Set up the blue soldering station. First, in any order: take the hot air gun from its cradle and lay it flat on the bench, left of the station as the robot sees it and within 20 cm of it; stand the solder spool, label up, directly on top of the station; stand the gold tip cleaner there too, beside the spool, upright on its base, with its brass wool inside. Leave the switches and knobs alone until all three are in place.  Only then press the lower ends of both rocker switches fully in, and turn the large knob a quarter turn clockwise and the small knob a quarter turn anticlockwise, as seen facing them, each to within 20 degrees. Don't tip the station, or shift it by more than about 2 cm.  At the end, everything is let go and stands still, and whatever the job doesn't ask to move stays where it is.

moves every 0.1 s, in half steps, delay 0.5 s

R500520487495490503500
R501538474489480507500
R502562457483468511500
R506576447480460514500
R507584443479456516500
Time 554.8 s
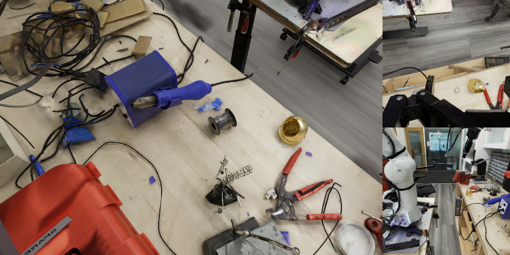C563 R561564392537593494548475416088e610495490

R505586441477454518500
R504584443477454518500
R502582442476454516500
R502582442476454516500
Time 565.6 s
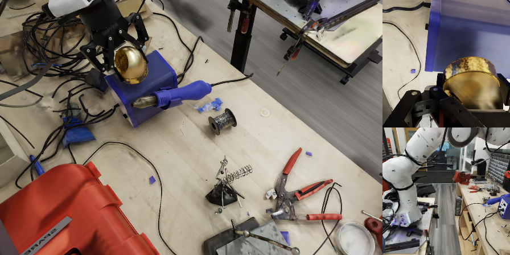C563 R467622351531591472571497570067e541537438

R482486490
R485482493
R486476491
R486472491
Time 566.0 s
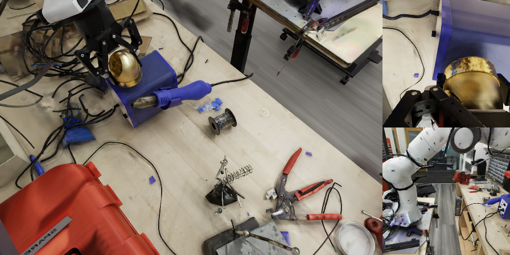C563 R463625350531591472570498571067e539542437

R486470491
R488470492
R490474494
R495482496
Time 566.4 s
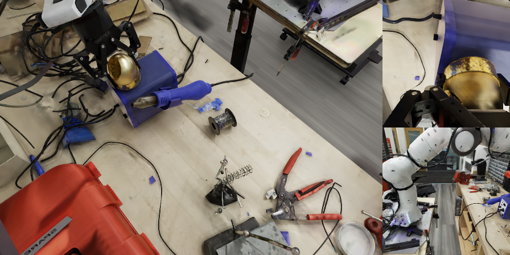C563 R463627350531591472570498572067e538544437

R498492499
hold
hold
R504502498
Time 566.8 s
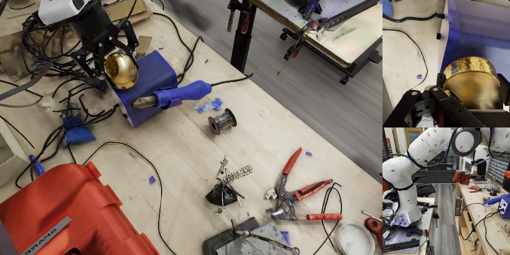C563 R461625350530591472570499572067e538544437

R501502498
hold
hold
hold
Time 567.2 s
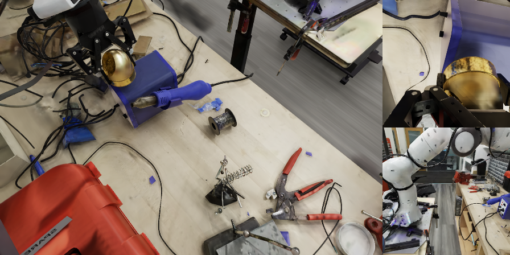C563 R461623349530591470570500572067e537544437

R500514500
R500530500
R500536500
R498538499
R497532497
R495526496
R494516495
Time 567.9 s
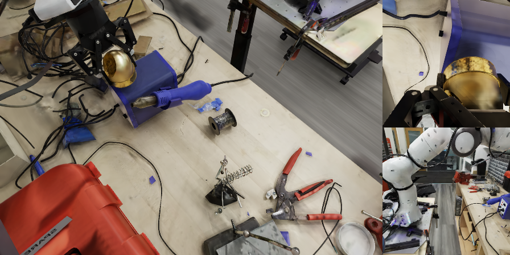C563 R461623349531591471569500572067e537545437

R495510496
R495508496497502503522
R495508496497502503522
R495508496497502503522
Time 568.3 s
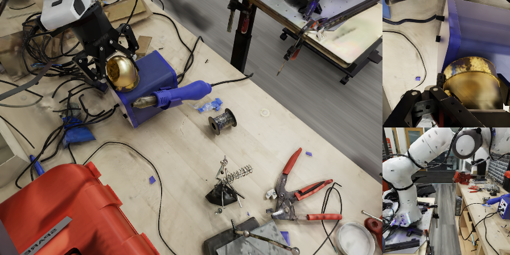C563 R461628350532590472569498572067e537547437

R495508496499502502514
R498508496499502502505
R500506497
hold
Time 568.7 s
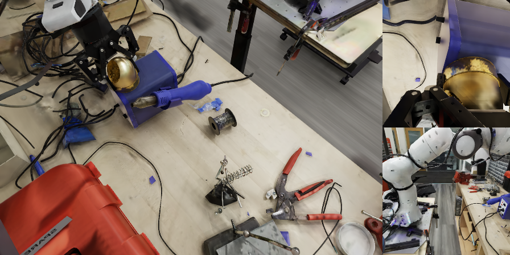C563 R461629350532590472569498572071e536547437

hold
R502498501
R504496501
R504496501
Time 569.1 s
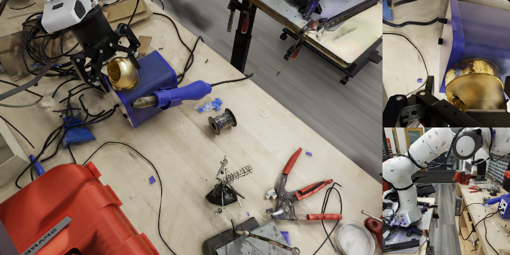C563 R461630349531591471569500572088e536547437

R504496501
R496476507
R490456515
R483432523
R481412529503498500500
R508422515508484509500
R538442498513472519500
R568472482519462527500
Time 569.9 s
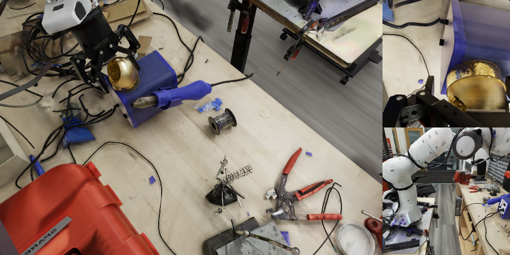C563 R460630349530591470570500572088e536547437

R591492470521458531500
R595504471523458535500
R593508479521458537500
R589508494521458537500
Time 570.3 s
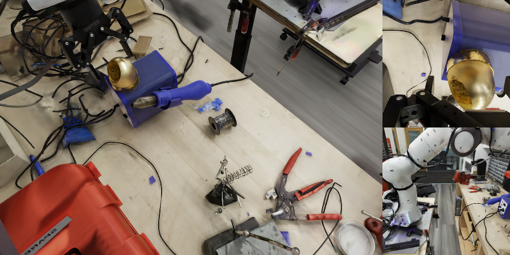C563 R458620351528591471568503573088e538543438

R585508501521458537500
R583510507520458538500
R583510510520458538500
R583514513519458537500
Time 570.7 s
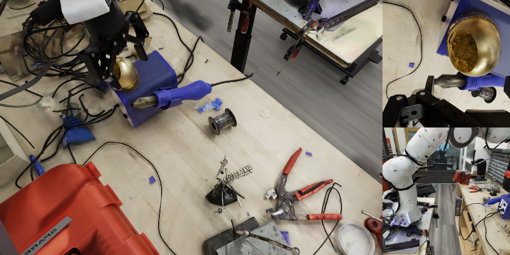C563 R470618344519597483551505586088e546535434

R584514516519460537500
R582516517519460537500
R581514516517460538500
R581514513516462537500
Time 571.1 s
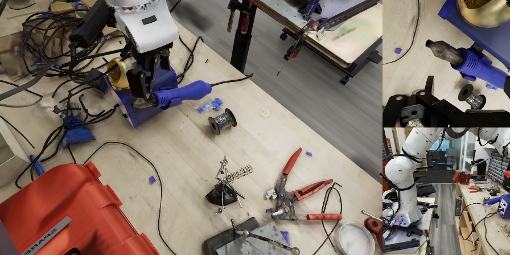C563 R484621339504600495529504596088e557526431

R579514512516464537500
R576514509515466539500
R573514507513466537500
R571514505513466537500
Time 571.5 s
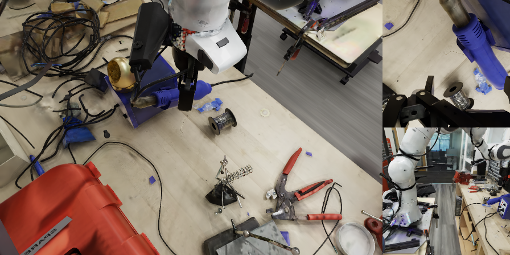C563 R498625338487599503505498600088e567519431

R570512504513466537500
R567510502510466537500
R560508501509468536500
R540502500505478528500
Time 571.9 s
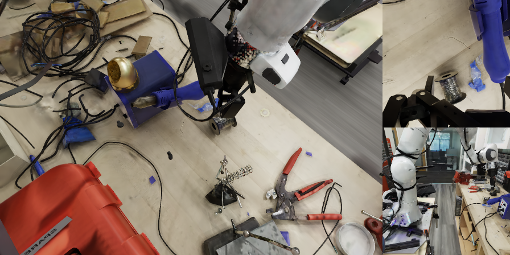C563 R513630338468595506483488598088e577515431

R527502499503482524500
R514498496502484523500
R507498495500486521500
R506498492500490518500
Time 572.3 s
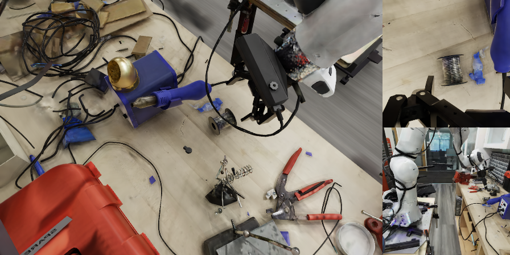C563 R526635338452587505465476591088e584513430

R502498491499492517500
R491498489497498513500
R478502489495500512500
R471504488495502509500
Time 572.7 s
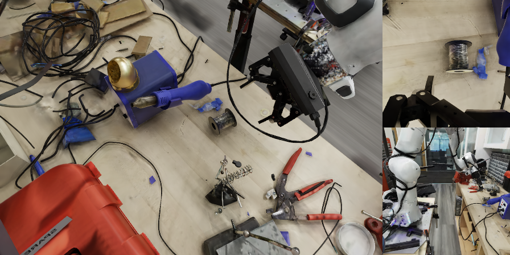C563 R534638338442582502456467584088e589513429

R468508486495504509500
R470508485494504508500
R475504484494504508500
R476498482494504508500
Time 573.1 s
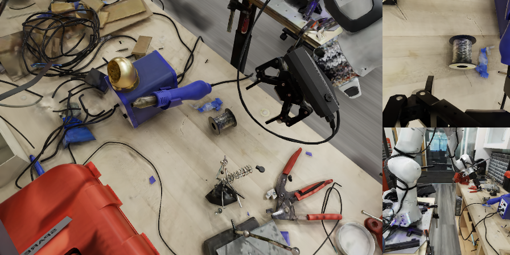C563 R538639338438579499452463580088e591513429

R477494481494506508500
R477492481492506506500
R477492481492506506500
R481494482495504506500
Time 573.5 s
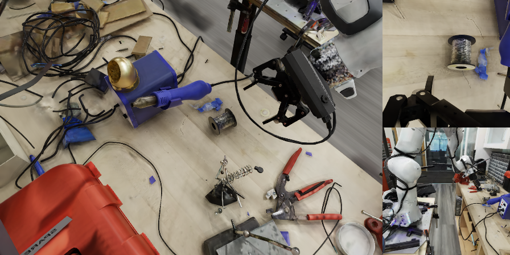C563 R536641339437578499452462579088e591514428

R487498484
R495500488
R498502493
hold
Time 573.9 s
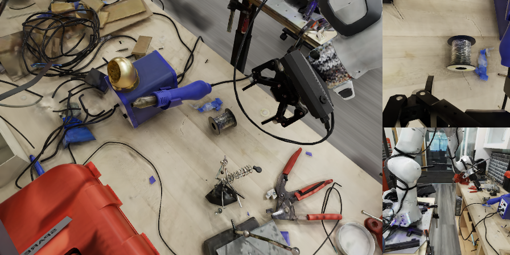C563 R535641339437577499452462579088e591514428

hold
R499496504
R499496504
R499496504
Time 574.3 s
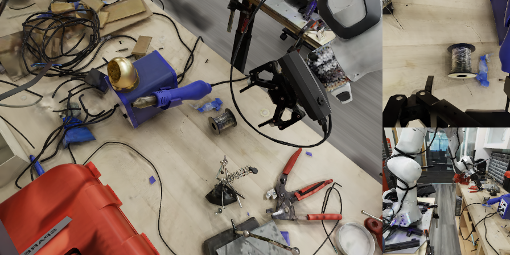C563 R534641337435576498454463581088e591515427

R499496504
R499496504
R499496504
R500496503
R500496503
R502496501
R502496501
R487514502
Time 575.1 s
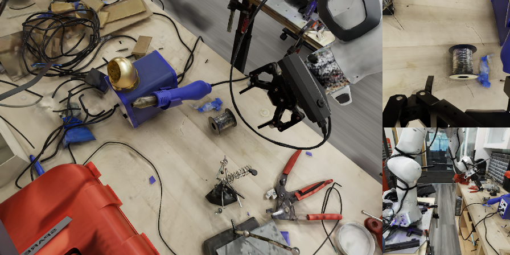C563 R533641336435576498454463581088e591516426

R473530504
R456550505
R446570504500502497500
R442582498
R441586489
R450578484495500496500
R460566482494500498500
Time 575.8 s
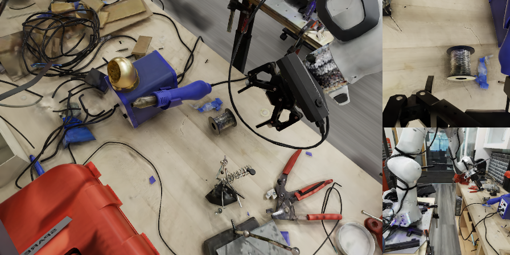C563 R532641337434575499455461581088e590516426

R469556481494500498500
R474550481494498498500
R481540482495498496500
R484534484495498496500
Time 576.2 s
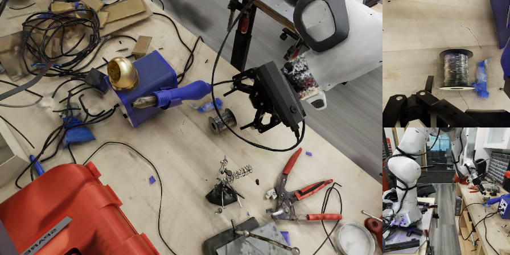C563 R524650340434575501456460580088e587520422

R490526487494500495500
R495522488494500495500
R496520489495498496460
R498520490495498496460
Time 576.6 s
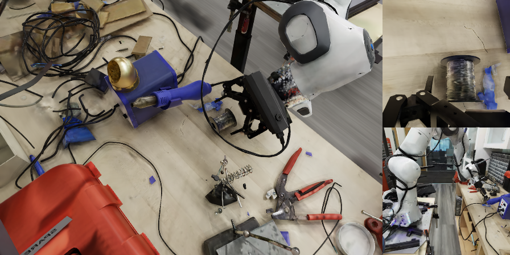C563 R519656339434575501456460581088e585525418

R498520490495498496460
R496518492495500496460
R497512495497500497460
R498506496498500499460
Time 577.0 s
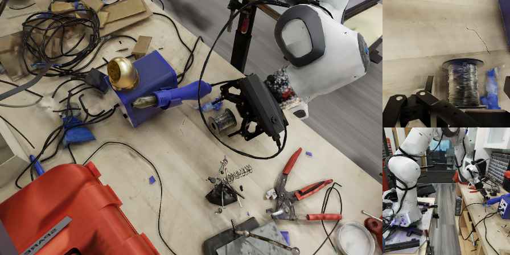C563 R518657338434575501456460581087e585526417

R500500497500500500460
R501498498500500500463
R501498498500500500463
R501498498500500500463
